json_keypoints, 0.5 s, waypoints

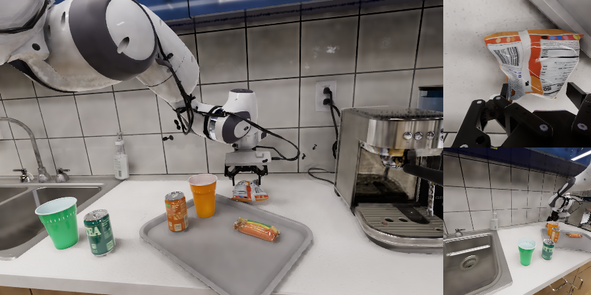R 779 -240 45, 25 3 -97, -14 99 0, 87. Camera 0 -347 395, 94 23 -26, 22 -97 -7
{"arm": {"points": [748.3, -243.8, 161.3, 786.4, -292.5, 45.4, 771.1, -186.9, 45.1]}}

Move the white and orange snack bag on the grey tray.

{"arm": {"points": [756.8, -245.0, 143.7, 796.8, -293.4, 28.4, 781.7, -187.7, 28.2]}}
